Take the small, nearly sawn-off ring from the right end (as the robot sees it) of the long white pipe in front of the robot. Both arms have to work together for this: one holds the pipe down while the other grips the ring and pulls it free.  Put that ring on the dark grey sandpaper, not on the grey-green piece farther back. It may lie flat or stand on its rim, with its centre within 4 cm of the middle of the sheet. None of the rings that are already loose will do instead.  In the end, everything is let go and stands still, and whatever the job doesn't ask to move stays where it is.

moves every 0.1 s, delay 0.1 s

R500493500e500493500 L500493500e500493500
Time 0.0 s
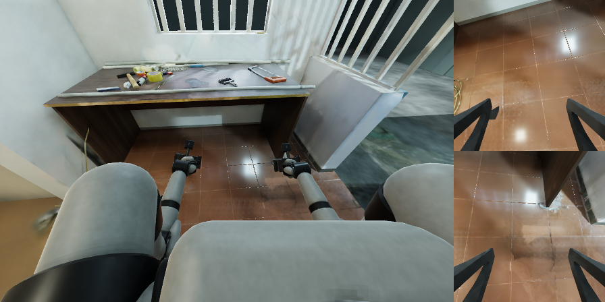C546 R580663385510568572598482504089e573606269 L446658388488564576598519499089e454606270

R501486500e500486500 L500489498e500486499
R501480500e500480500 L500483498e500481499
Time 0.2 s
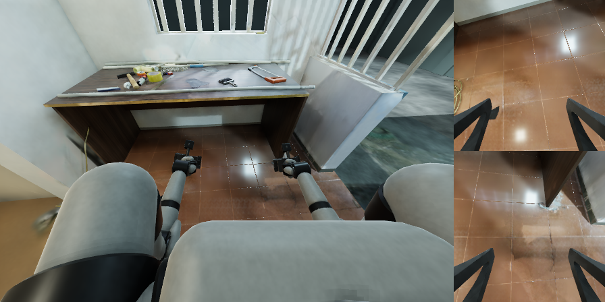C546 R580663385510568572598482504089e573606269 L446658388488564576598519499089e454606270

R500478500e500478500 L500480498e500479499
R500478500e500478500 L500480498e500478499
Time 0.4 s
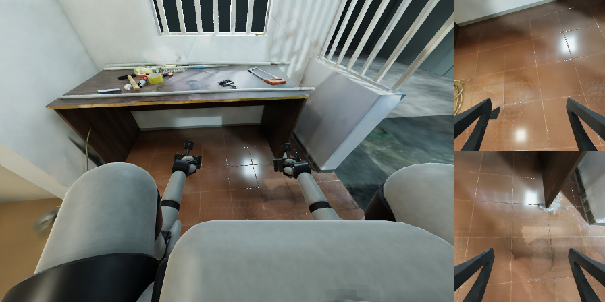C546 R580663385510568572598482504089e573606269 L446658388488564576598519499089e454606270

R501478500e500478500 L500481499e500478499
R501478500e500478500 L500480499e500478500
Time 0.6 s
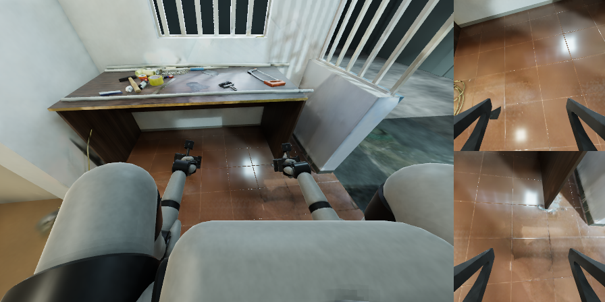C546 R580663385510568572598482504089e573607269 L446658388488564576598519499089e454606270

R500478500e500478500 L500480499e500478499
R500478500e500478500 L500480499e500478499
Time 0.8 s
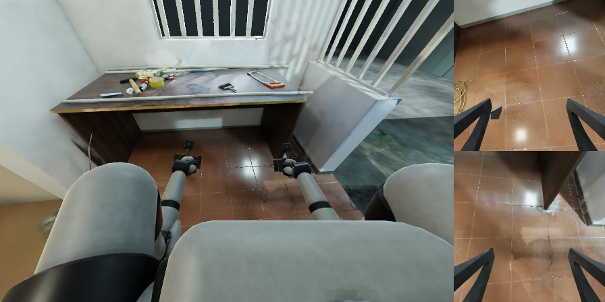C546 R580663385510568572598482504089e573606269 L446658388488564576598519499089e454606270

R501478499e501478500 L500480499e500478499
R501478499e501478500 L500480498e500478499
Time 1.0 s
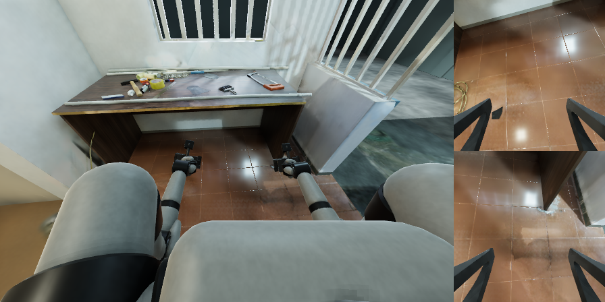C546 R580663385510568572598482504089e573606269 L446658388488564576598519499089e454606270

R501478500e500478500 L500480498e500478499
R501478500e500478500 L500480499e500478499
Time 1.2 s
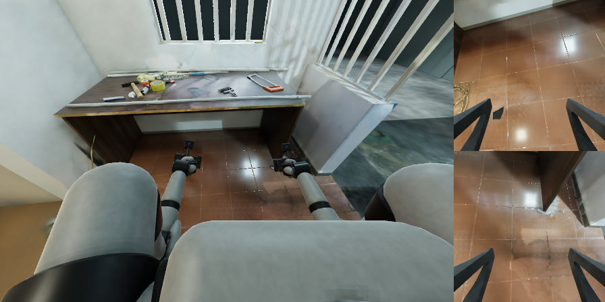C546 R580663385510568572598482504089e573607269 L446658388488564576598519499089e454606270

R500478500e500478500 L500480499e500478500
R500478500e500478500 L500480498e500478499
